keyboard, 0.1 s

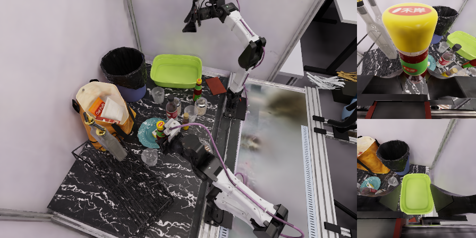R 36 568 951, -96 26 10, 11 1 99, 86. L -72 672 318, -75 19 63, 64 -1 76, 51. Camera 972, 0 86 52, 100 0 0

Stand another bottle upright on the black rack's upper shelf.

L> a12 r4 s8 q2 x41
